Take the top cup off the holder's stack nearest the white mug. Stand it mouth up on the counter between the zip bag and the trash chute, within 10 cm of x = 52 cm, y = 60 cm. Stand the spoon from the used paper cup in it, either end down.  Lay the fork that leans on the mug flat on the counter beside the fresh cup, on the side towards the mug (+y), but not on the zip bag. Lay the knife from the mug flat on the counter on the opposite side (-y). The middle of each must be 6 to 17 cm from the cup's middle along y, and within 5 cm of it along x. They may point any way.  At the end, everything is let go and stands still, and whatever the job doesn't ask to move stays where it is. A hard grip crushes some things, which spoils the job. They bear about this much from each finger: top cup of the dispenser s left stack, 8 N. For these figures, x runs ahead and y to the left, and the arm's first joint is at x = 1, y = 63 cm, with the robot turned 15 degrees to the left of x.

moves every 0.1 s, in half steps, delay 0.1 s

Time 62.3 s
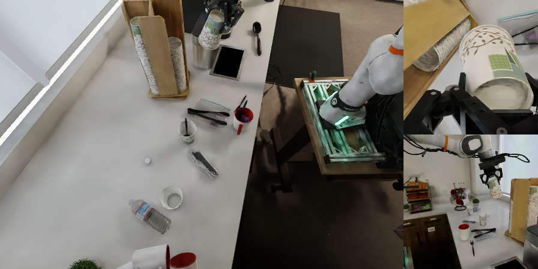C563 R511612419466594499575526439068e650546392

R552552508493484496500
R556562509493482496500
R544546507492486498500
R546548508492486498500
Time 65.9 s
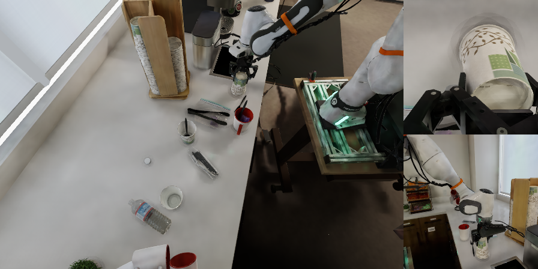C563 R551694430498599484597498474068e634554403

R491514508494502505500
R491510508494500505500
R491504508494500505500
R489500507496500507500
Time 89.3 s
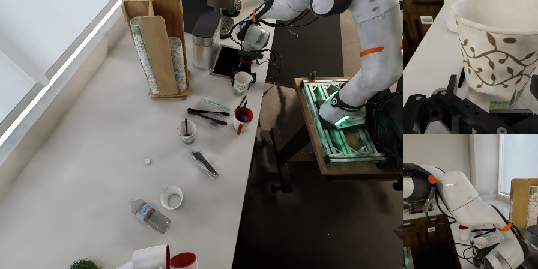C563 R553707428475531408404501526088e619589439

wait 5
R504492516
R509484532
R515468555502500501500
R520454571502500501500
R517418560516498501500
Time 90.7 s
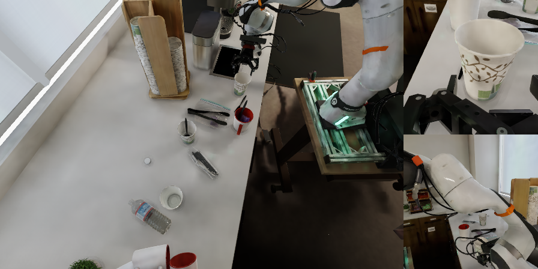C563 R554689441480546413402498521088e625576433

R494368452557488497500
R483404438553490497460
R473436431549492498460
R472464433540496498460
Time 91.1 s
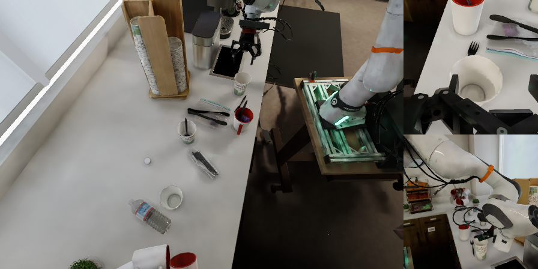C563 R549670435488568428401496513075e632560418

R464488433534496498460
R456500432530496499460
R450506432529496501464
R463508451521498500473
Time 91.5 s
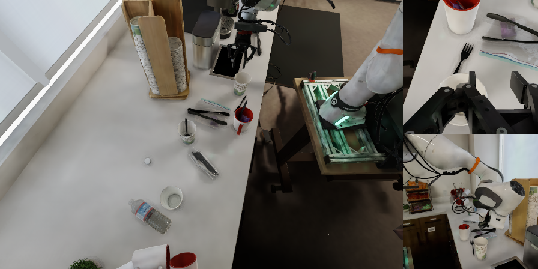C563 R541668425491579439400495508038e635555409

R461506450521498500482
R457504449523498501491
R446502444527496502500
R456500451520496502500
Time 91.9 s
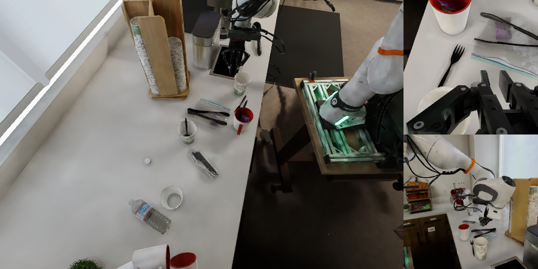C563 R534668417493585448400496506020e633555405

R451498447521496500500
R444498450523496501500
R435498447525496501500
R444500456518496501500
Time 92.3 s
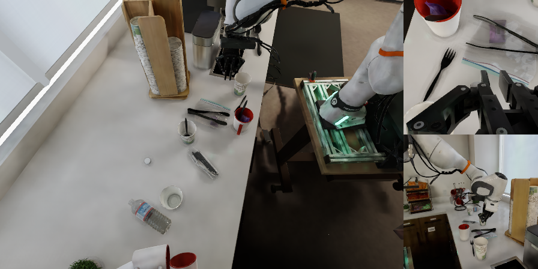C563 R527668409495590457400496503020e632555401

R441504453518496501500
R435510453521496500500
R425512446525494499500
R437512454519496500500
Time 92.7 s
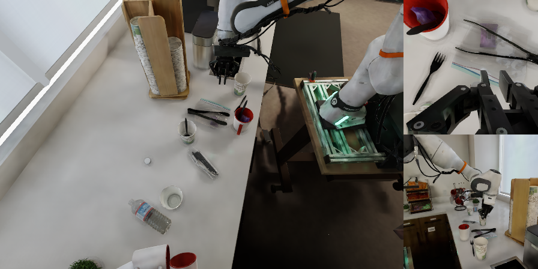C563 R520666401497594467400497500020e629556397

R432512450518496501500
R428512449520496502500
R421512444523494501500
R435512453516494501500
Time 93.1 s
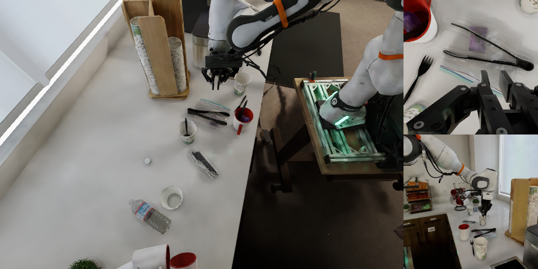C563 R512666394498598478400497497020e625558394

R432512448517494499500
R430514449520494498500
R423512443522494496500
R439512452518494497500
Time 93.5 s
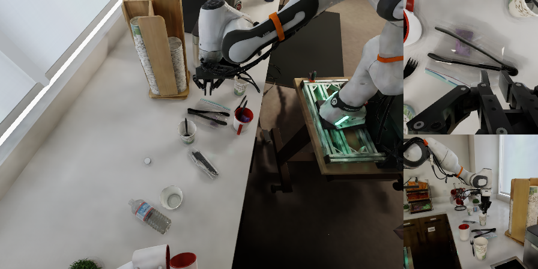C563 R503666386498599488400497494020e619563390

R438516450516496496500
R436520449516496496500
R432520448516496495500
R441520455512496495500
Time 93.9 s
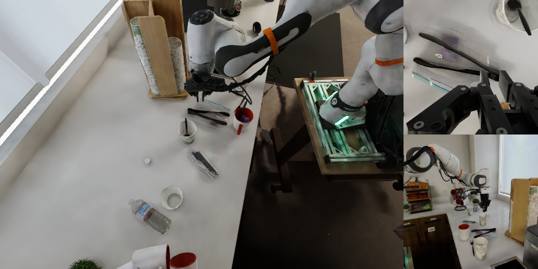C563 R495667378498600496400498492020e612569386

R446526458507496496500
R452528466503496497500
R456528472
R463526476
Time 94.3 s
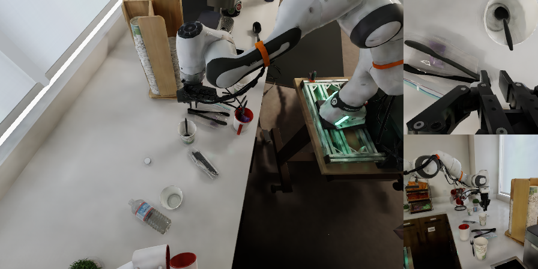C563 R488669372499600499400499491020e606576383

R470524476
R475520478
R479518479
R481518480
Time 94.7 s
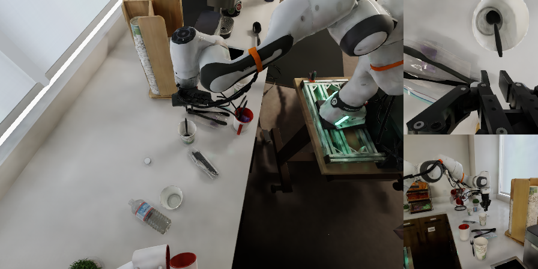C563 R484671370499600499400499491020e603581382

R483518480503498497500
R483518480
R489516482
R492514485
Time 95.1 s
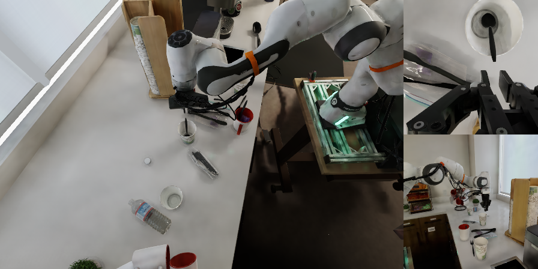C563 R482672368499600499400499491020e601584381

R497512491
R498510493
R500510494
R502510492
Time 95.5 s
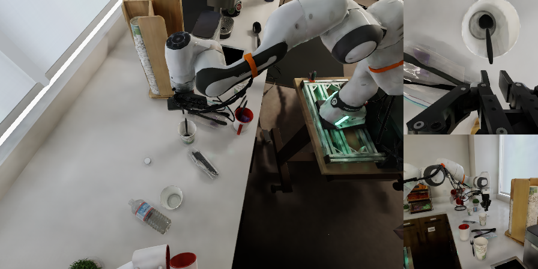C563 R481673368499600500400499491020e600585381

R502510492
R500506494
R501504496
R500500500
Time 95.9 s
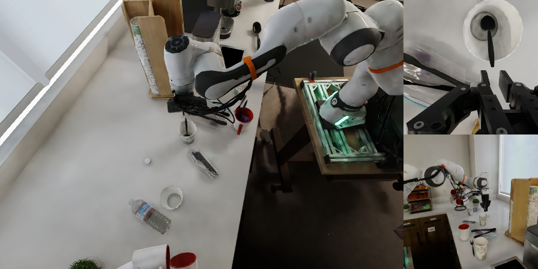C563 R482674367500600501400500491020e600586380

hold
hold
hold
hold
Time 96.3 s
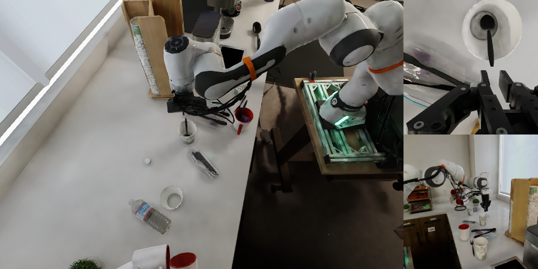C563 R481674367500600501400500491020e599587379

hold
R500512481498502499500
R498524464498506499500
R496544444498512499500
R491556433498516499500
R489552440498514501500
R486554462497512503500
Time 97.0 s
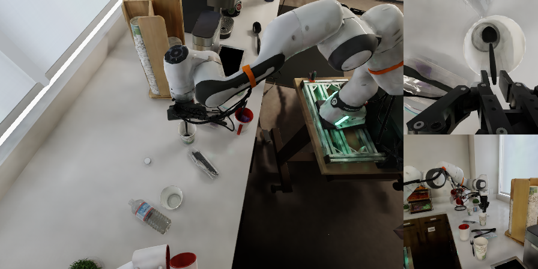C563 R483680360502600501400502494020e598590377

R484552483499510504500
R483548495498508506500
R482536497498508506500
R483532495498506506500
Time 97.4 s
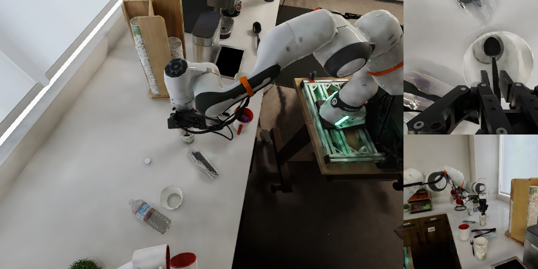C563 R483687358503600501400503495020e597594376

R485526495496506505500
R485524495496506507500
R485524495498506508500
R487524496498506506500
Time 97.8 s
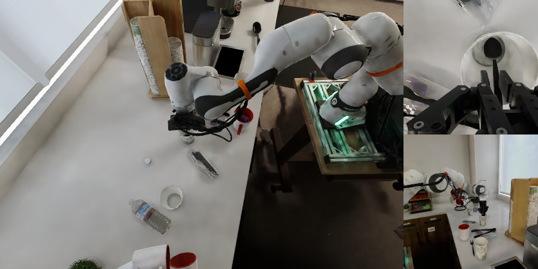C563 R482691358503600501400503495020e596596376

R489524496498506506500
R489522496498506506500
R487516494498506506500
R489512495496506505500
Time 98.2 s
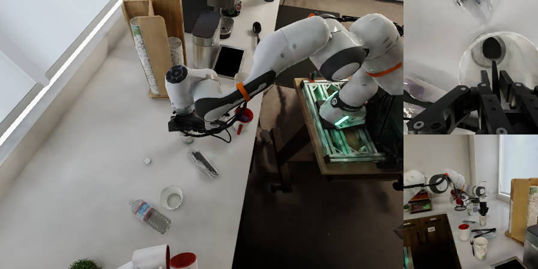C563 R482693359503600501400503495020e596597376

R487506494496506505500
R487504494498506506500
R487504494498506506500
R487504494498506506500
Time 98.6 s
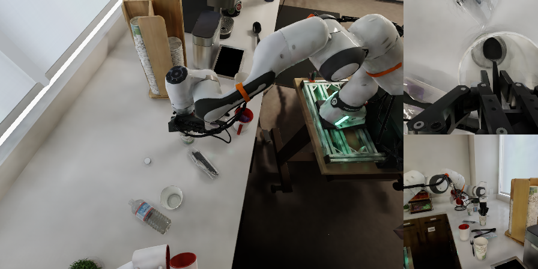C563 R482694359503600501400503496020e596597376

R491504495498504506500
R495504496
hold
R502502499
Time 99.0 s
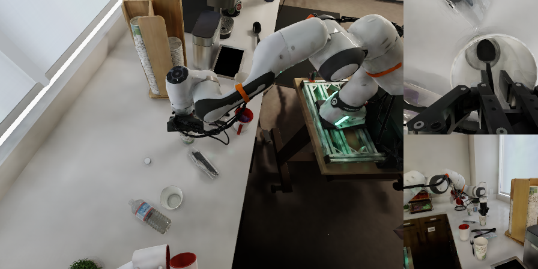C563 R480694358500600500400500498020e595597375

R504500499
R506500500
R506500502
R506498502
R504496501
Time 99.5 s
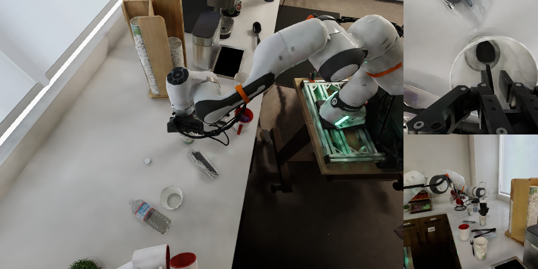C563 R480695358500600500400500498020e595598375

R504494501
R504494501
R504494501498500499480
R504494501498500499480
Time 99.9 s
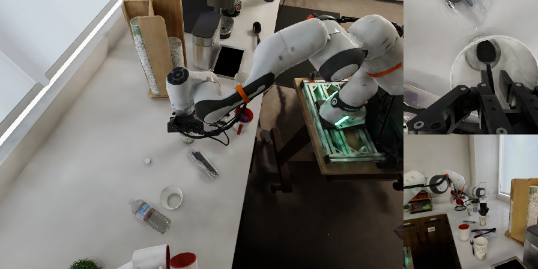C563 R480695358500600500400500498017e596597375

R502496501500500500483
R502498501500500500492
R500500500500500500492
R500502500500500500492
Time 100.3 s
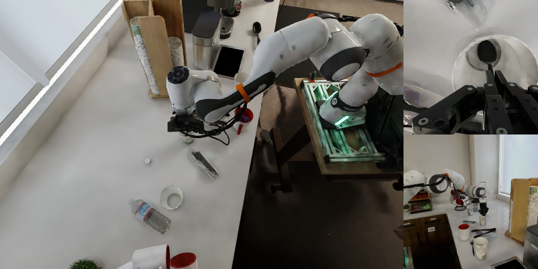C563 R481694358500600500400500498008e596596375

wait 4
R498474501
R498448501
R499408504
R503376505
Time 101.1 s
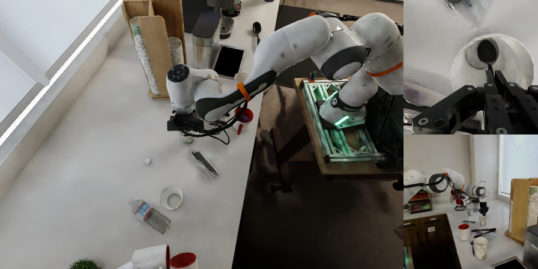C563 R480689358498600499400498498008e597594376

R506356506
R508348507500498494492
R520360517500490494492
R529378528500480494492
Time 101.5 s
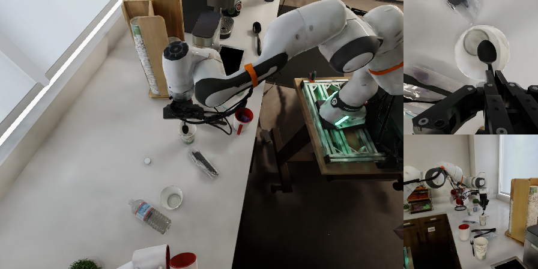C563 R480667359498600500400498498008e600587377

R549422544502464494492
R566460558500454494492
R562490550500462494492
R569502555501460496492
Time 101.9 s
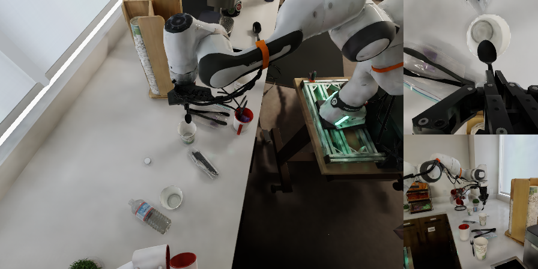C563 R486657366500600500402499481008e605578379

R573506554501454498492
R561504540501462498492
R568500544501458498492
R571498549500452500492
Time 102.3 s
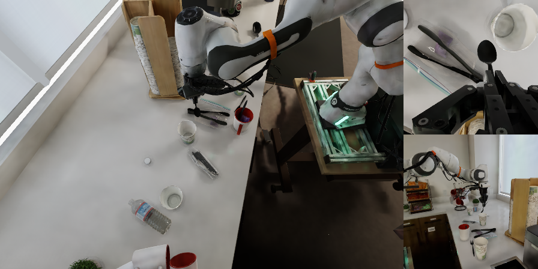C563 R494658373501600499407501464008e611570382

R555498540502460501492
R561496548502458501492
R566496551503452503492
R550496540503460503492
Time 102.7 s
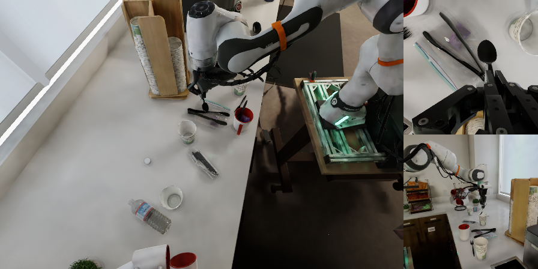C563 R502659379501600498416500446008e618563385

R556496549503458503492
R561494554503452503492
R547494544504460501492
R554494550506456502492
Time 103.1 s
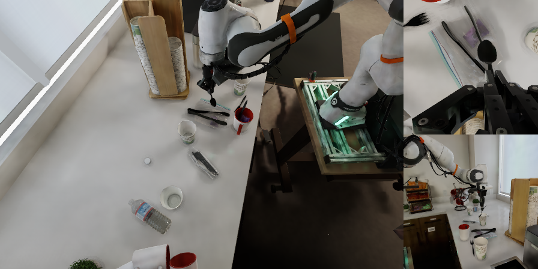C563 R511659386502600498427500431008e625558388

R557494553505450504492
R543494543505460504492
R549494551505456504492
R554492556505450504492
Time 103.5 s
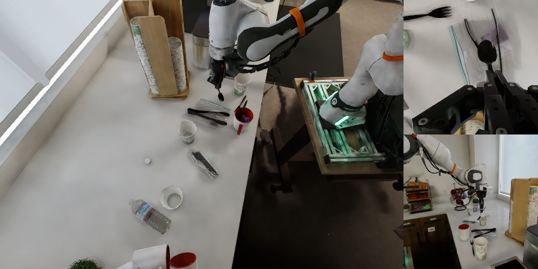C563 R518659393502600498441499419008e631554390

R540492546505460504492
R545490551505456504492
R550490555505452504492
R537490543505460504492
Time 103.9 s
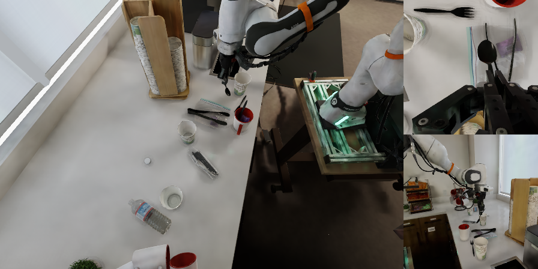C563 R527660400502600498459499409008e637551391

R543490551505456504492
R548490554505450504492
R535490544505460504492
R541490552505456504492
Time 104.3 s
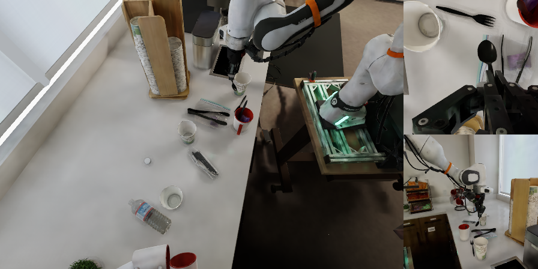C563 R535660407502600498477499403008e643548392

R545488558505452504492
R533488548505460504492
R539490556505458504492
R541490558505456506492
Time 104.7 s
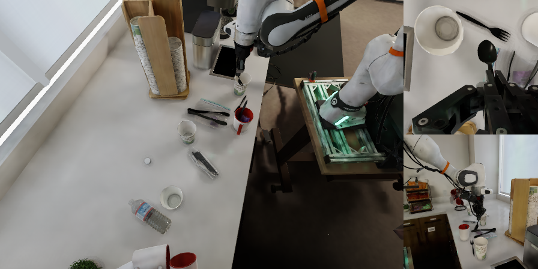C563 R542661413502600498496498400008e649547392

R534490554505460504492
R525496556505468504492
R513500552505476504492
R504504547505482504492
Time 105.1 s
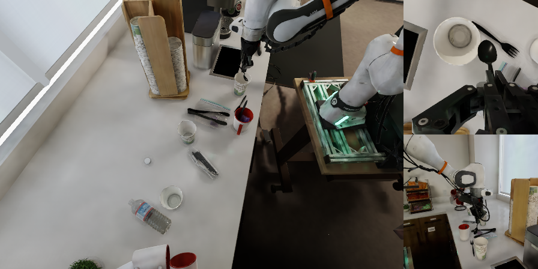C563 R549662420502600498511498401008e653546393

R499506544505486504492
R494504540503488503492
R491500535503488503492
R488498534503490503492
